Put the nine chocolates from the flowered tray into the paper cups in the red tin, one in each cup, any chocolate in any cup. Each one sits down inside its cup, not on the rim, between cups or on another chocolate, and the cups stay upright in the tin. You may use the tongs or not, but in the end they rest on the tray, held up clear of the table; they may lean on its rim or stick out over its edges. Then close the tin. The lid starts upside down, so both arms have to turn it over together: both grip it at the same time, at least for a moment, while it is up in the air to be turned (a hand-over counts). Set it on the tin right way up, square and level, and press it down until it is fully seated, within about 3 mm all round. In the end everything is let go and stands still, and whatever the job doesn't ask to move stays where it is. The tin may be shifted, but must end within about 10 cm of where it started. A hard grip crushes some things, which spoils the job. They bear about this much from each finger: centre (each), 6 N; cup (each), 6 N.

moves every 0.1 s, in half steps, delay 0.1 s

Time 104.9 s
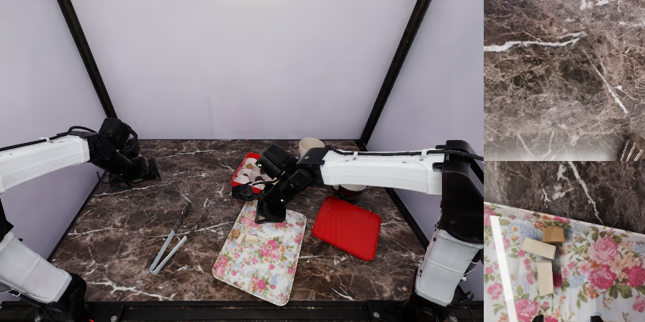C541 R513642349458590507515499599029 L424637381519590539596474513095

R508538480498496494500
R499520492
R492506496
R493506498
R495506498
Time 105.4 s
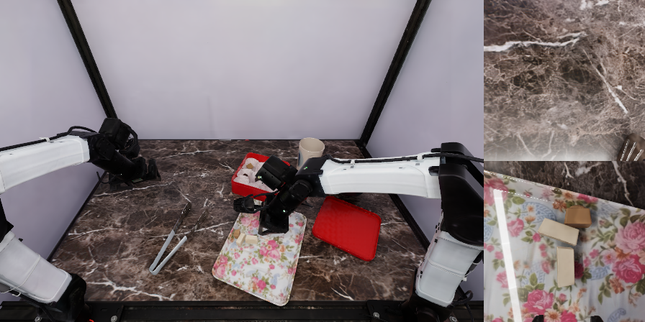C541 R515647345460592504512501599029 L424637381519590539596474513095

R497506497
R499508498
R502508499
R503508501
R503506501
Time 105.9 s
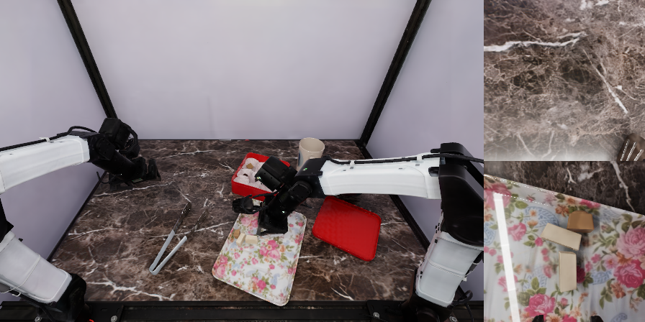C541 R514647345460591505512500599029 L424637381519590539596474513095

R503506501
R503506501
R502506499
R502506499
R502504499
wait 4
R485520506501500504505
R472538510502500506505
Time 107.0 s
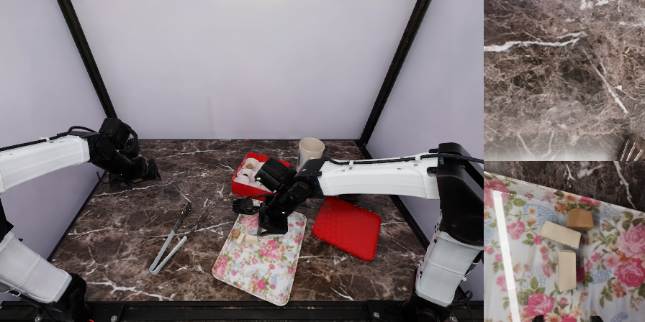C541 R514648345460592505512500599030 L424637381519590539596474513095

R467556510
R466562506
R472550504501500504500
R474538503501502504500
R481518505
